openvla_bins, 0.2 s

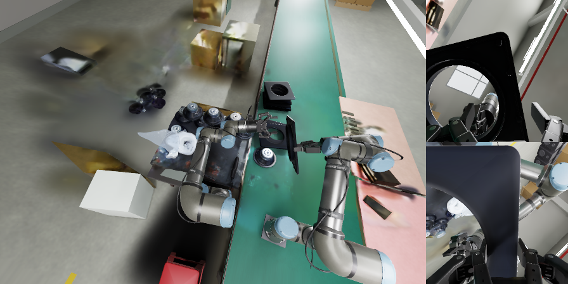R 407 29 814, -94 11 34, -30 24 -92, 48. L 364 -96 928, 97 -3 -23, -13 -90 -41, 87. Camera 1304, 1 -55 -84

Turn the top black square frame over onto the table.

128 128 128 128 128 128 24 132 124 121 106 142 126 254
